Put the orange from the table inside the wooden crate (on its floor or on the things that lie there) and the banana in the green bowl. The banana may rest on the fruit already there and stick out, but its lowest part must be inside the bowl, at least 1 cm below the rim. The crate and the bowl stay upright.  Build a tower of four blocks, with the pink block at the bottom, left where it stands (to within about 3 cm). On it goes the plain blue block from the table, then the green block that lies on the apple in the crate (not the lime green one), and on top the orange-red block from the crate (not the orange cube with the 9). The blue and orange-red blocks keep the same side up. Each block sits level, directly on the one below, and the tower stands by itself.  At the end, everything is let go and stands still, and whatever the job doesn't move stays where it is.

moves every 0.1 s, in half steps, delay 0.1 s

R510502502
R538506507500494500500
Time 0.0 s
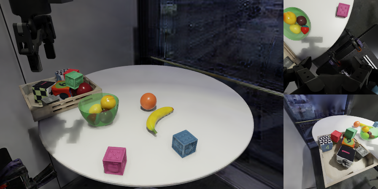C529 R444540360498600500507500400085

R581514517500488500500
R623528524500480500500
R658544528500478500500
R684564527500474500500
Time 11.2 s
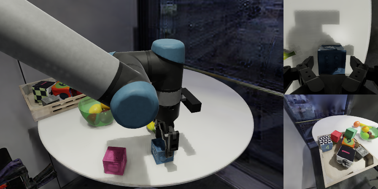C529 R517605357500600500526500403076

R498514499
R498510499
R498506499500500500460
R498504499500500500460
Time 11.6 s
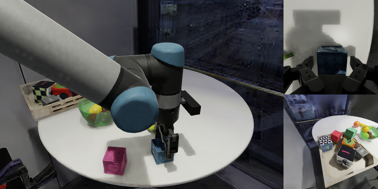C529 R517607357500600500526500403066

R498502499500500500460
R498502499499500502460
R498502499499500502460
R498502499499500502460
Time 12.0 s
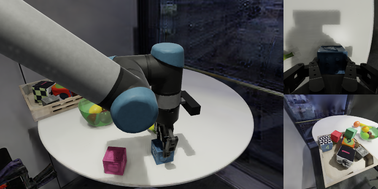C529 R517607357500600500526500403042

R498504499500500500460
R498504499500500500460
hold
hold
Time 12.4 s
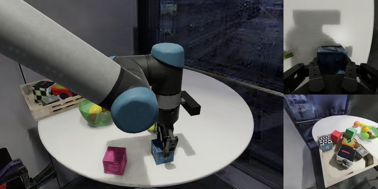C529 R517607357500600500526500403042

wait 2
R498490499
R498478499
R498468499
R500466500
R500476500
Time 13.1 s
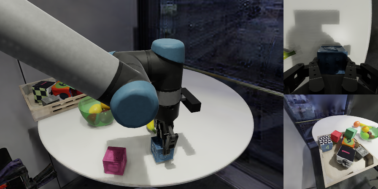C529 R516602357500600500526500403043

R500486500
R500494500
R502494501
R502494501
R500496500
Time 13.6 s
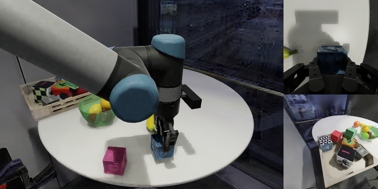C529 R517601357500600500526500403043

hold
hold
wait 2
R487488495500506500490
R449458481500518500490
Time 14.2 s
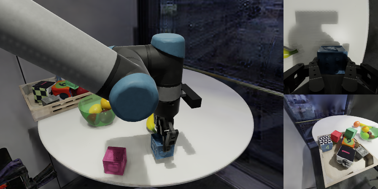C529 R516601357500600500525500403043

R400426464500534500490
R360412451500546500490
R346420450500552500490
R358440457500546500490
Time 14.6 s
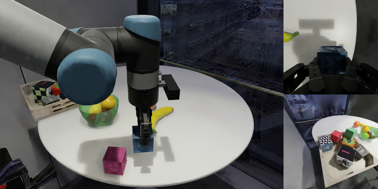C529 R495587350500600500501500400042

R400464470500532500490
R452486485500516500490
R487500495
R499504497
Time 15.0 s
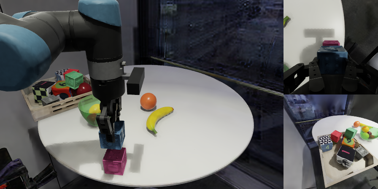C529 R482582347501600500487500401043

R499504497
R499504497
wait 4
R500512500
R501524503
R501534503
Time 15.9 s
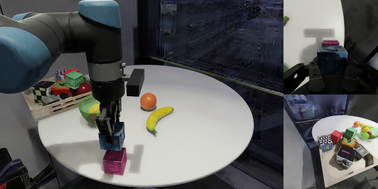C529 R482584347500600500486500401043

R501534503
R499534502
R499528502
R499522502
